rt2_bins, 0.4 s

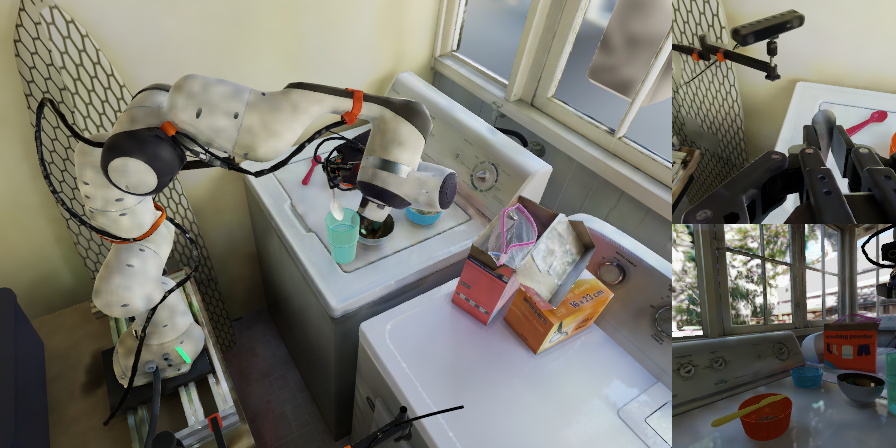R 461 9 280, -23 90 -36, 97 24 0, 17. Camera 90 -729 899, 33 63 -70, 89 -46 0

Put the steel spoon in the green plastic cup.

0 126 121 128 135 131 128 254
